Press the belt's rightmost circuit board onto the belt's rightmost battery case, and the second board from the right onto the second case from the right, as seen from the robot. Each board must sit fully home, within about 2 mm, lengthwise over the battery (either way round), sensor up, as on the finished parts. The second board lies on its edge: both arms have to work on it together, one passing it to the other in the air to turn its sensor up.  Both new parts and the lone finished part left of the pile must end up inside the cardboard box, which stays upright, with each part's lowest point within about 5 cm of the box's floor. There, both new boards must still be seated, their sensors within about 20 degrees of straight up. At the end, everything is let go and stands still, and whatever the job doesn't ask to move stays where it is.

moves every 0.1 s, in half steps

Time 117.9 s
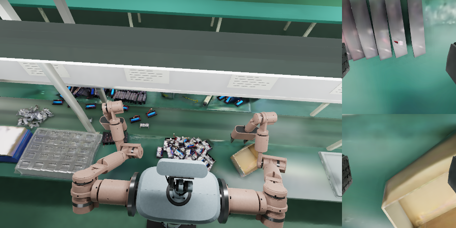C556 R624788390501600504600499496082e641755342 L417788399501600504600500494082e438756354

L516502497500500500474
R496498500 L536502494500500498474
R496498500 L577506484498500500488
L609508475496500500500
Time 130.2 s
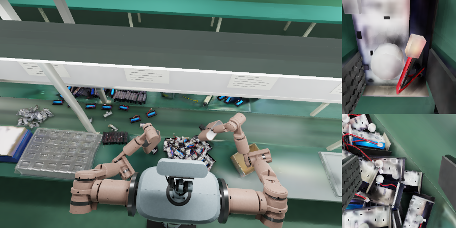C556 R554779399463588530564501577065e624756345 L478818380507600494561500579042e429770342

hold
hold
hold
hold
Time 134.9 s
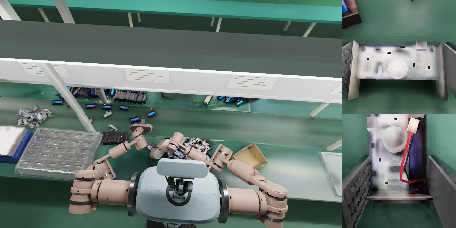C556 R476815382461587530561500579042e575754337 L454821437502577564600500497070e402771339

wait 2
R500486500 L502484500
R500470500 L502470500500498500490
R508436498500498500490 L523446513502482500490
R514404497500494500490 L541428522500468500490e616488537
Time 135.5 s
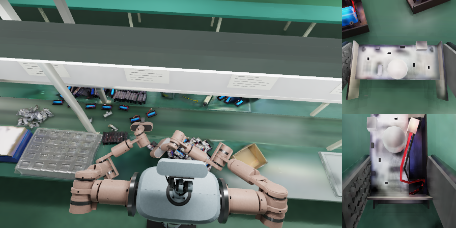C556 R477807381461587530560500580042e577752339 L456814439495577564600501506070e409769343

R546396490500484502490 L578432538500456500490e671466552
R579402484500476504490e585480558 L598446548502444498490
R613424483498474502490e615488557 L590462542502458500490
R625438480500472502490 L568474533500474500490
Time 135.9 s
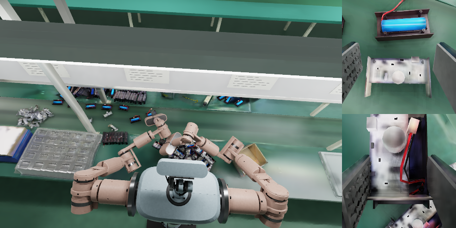C556 R493788376454586521545502589042e593749348 L471805447475577559592500538047e439759352

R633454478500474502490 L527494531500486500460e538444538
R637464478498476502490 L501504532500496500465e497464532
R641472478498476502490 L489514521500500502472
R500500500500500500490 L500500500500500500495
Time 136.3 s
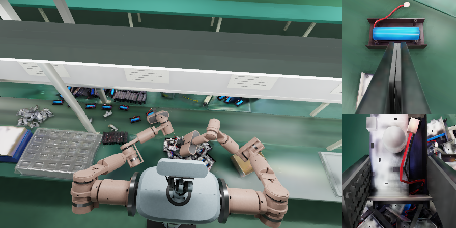C556 R516781370449586512528504596042e616749351 L472806452473577558591501542000e443752357

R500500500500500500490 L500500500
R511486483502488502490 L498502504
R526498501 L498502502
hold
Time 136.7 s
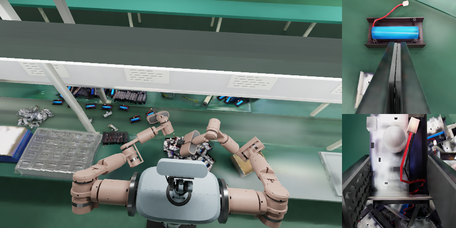C556 R517781371450586512528503596042e616749352 L473806452473577558591500542000e443752357

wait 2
R514498497498498502490 L500492492500502500540
R528500497498496502490 L501484484500504500540
R564502493498490502490 L502472466500506500540
R591502486498484504490 L504466450500508502540
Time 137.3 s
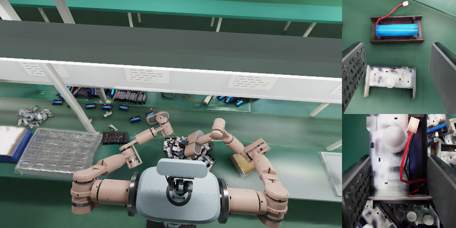C556 R525780369448585508521504598042e626749350 L473801447475577559592500539062e441755356

R620506487496482504490 L504490454500508500530
R633508484496480504490e644484457 L502518466500506500510e475526485
R641508484496480504490e648476447 L499530480e481518489
R643510485496482504490 L500530492
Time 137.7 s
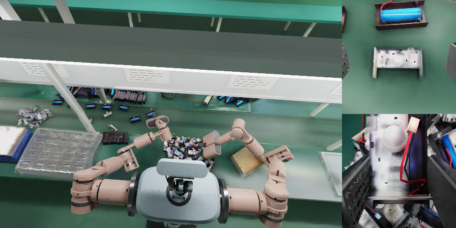C556 R551781365444583497504506600042e652746341 L474804441477577560593501535081e438759353

R641512484498482502490 L500520498
R641512482498480502490 L500508498
R641512482498480500490 L500500500
R641514482500482500490
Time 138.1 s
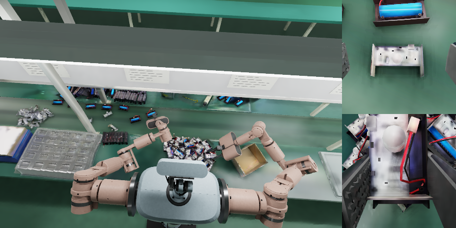C556 R579783361444582488487505599042e673740327 L474805441477577560594501535081e438760352

R639514482502480498490
R639514482502482496490
R637514482502482496490
R639516482502480496490
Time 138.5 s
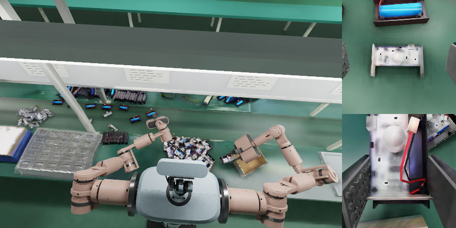C556 R607786357448583481470503595042e685732315 L474805441477577560594501535081e438760352

R639516482504480496490
R637516482506480494490
R623516480504484492490
R609516483504486494490
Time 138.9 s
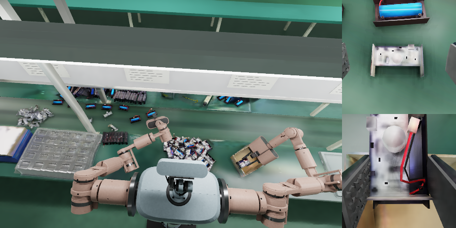C556 R633789354454586477456500590042e691725307 L474805441477577560594501535081e438760352

R576512489502490496490
R548508494500496496490
R520502497
R506500500
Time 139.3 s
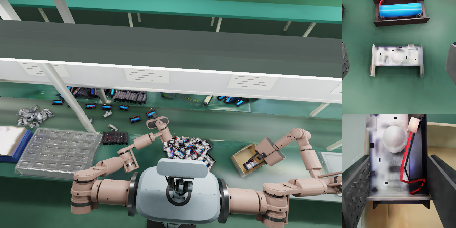C556 R642790352456587476452500588042e692723305 L474805441477577560594501535081e438760352

hold
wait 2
R503510514 L496510506
R505518528498502496490 L495522514500502500500
R501542522 L489542523
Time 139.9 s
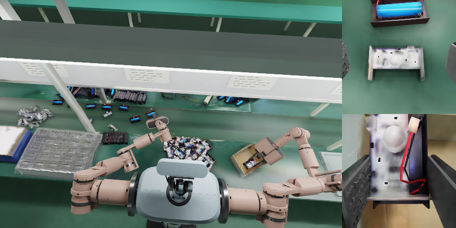C556 R643793356457587476453501588042e691725307 L474809443477576560594501534081e437760352

R497562512 L485556529
R496574498 L489554519
R496576492 L496544506
R498562492 L500532500
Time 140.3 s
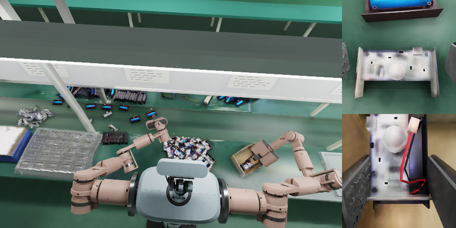C556 R643807356458587476453502588042e688731307 L472818446477576560594501535081e436760352

R498546496 L500526498
R498534498 L500514500
R498528498 L500504500
R498514498 Le500508492
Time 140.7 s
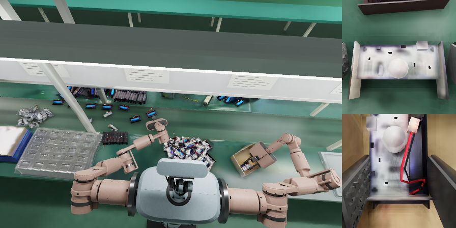C556 R642813356458587476453502588042e687733307 L471821446477577560594501535081e436761352

R500504500 Le500508492
hold
hold
hold
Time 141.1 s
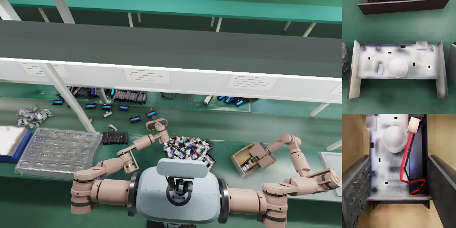C556 R642814356458587476453502588042e687734307 L471821446477576560594501535081e437761351

R500500500498500500514 L500500500500502500460
R498500500498500500508 L500500500500502500460
L500500500500500500460
R500500500500500500495 L500502498500500500460
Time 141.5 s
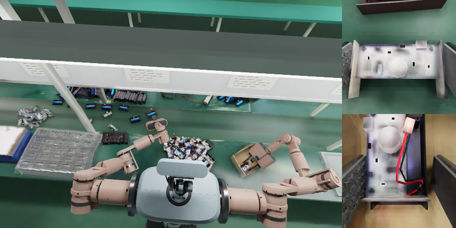C556 R642814356458587475453502588051e687734308 L472821446477576560594501534069e437762351

L500500500500500500460
hold
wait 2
R500486500
R500474500
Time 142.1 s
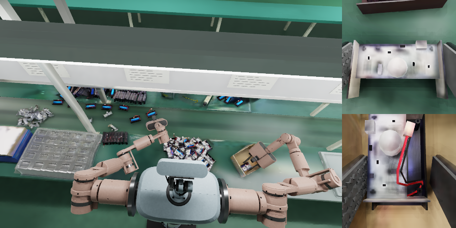C556 R642813355458587475453503588050e687734308 L472821446477576560594501534069e437762351

R500452500 L500486500
R502434500 L500472500
R502418502 L504442504500494498490
R502408502 L506418508500488498490
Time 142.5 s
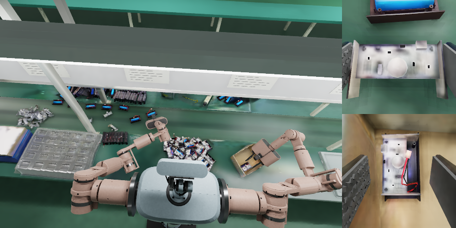C556 R642799355458587474453503588050e689728308 L471813446476577559593501537069e438760352

R502430504 L513426517502490500490
R502456504 L515448521502492500490
R500480502 L503482526
R500494500 L495504528
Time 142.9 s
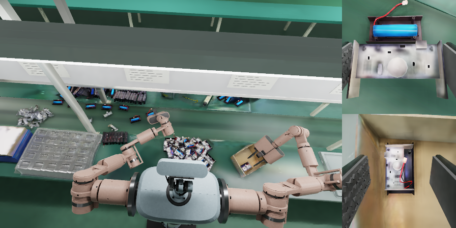C556 R642791356458587475453502588050e690725309 L473805450473576559591500541069e443753357

L493518516
L496522504e490494508
L500514500e490494508
hold
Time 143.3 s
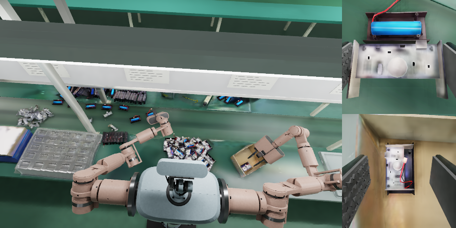C556 R642791356458587475453502588050e690725309 L472809451473577558591500542069e442752358

hold
hold
hold
L495502512
L489504523
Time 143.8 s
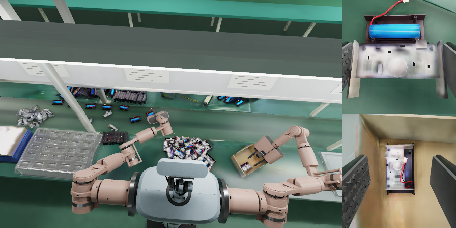C556 R642791356458587475453502588050e690725309 L472809453473576559591500541069e442751359

L480508539498498500490
L470512551
L474514549498498500490
L480518539
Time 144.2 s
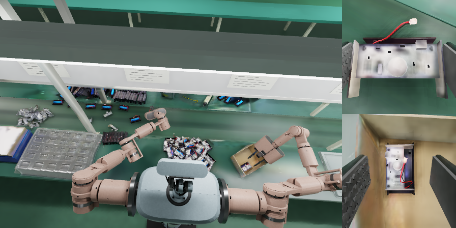C556 R642791356458587475453502588050e690725309 L466812462472577557590501543069e442746362

L491520520
L496522506
L502520500e508490504
L502516498e506490504
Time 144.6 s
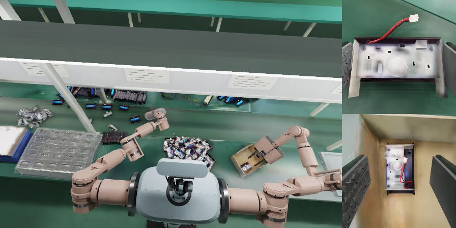C556 R642791356458587475453502588050e690725309 L466816464472577557590501543069e444743363

L500512500
L500510500
L500506500
hold
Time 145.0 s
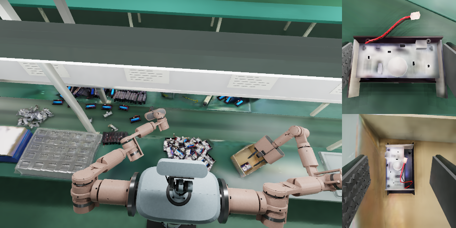C556 R642791356458587475453502588050e690725309 L466818464472577557590501543069e444743363

L500490500
L500476500
L500472500
L500472500
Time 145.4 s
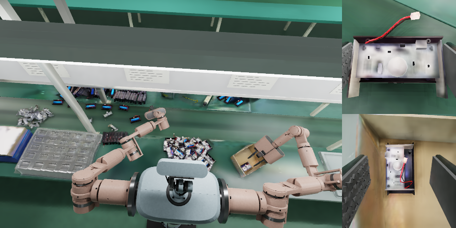C556 R642791356458587475453502588050e690725309 L466814464473578557590501543069e443743364

L500482500
L500494500
hold
hold
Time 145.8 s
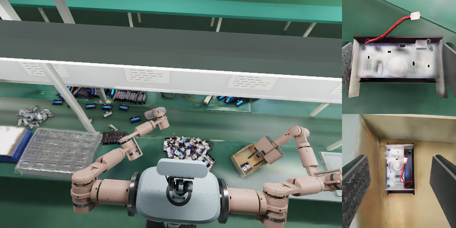C556 R642791356458587475453502588050e690725309 L466812464473577557590501543069e442743364

R488500511500506500514 L508488494500506500490
R479500519500512500514 L516474489500512500490
R450498542502522500506 L545466472500534500490
R427498563502534500500 L570464457500556500490
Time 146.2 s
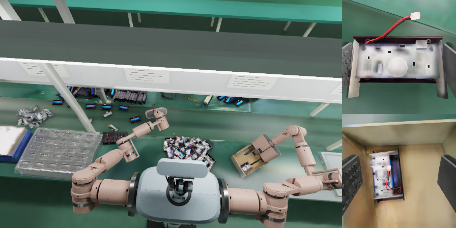C556 R635791361455587481466504594064e689727311 L474806460484577561597501525069e436748362

R408498580502540500500 L583482442500568500490
R398498589502546500500 L589496438500574500490e440554467
R390498591504546502500 L593510436498576500490e454550464
R390498591504546502500 L597514436498574496490
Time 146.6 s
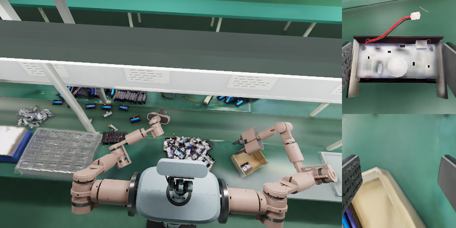C556 R615790380452588498502503600064e682734319 L493805448517578561595502470069e424757357

R390498591504546502500 L593524436498574496490
R390496593504546502500 L591532438500576498490e475512489
R390496591504546500500e423546564 L570546451500556500490e503520480
R388496591504546500500e411544568 L554558463496534496490
